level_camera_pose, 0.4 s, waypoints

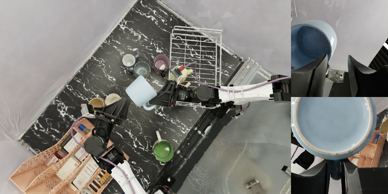R 24 760 92, -99 -13 10, -8 90 43, 15. L -82 694 79, 32 -1 95, -27 -96 9, 31. Camera 1057, 0 99 13, 100 0 0
R506690273401487510492590543015 L480673270532499595473404509031

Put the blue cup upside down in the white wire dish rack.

R517686288408516534528590532001 L483681279543510590521402501032
